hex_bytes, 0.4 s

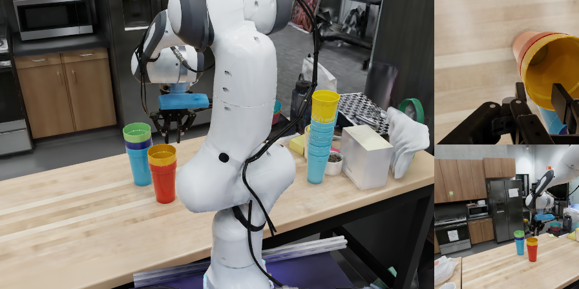R -141 656 1146, -9 100 -4, -95 -10 -29, 32. Camera 867, 0 51 86, 100 1 0

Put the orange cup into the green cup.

7EA8077F2800800800A3A
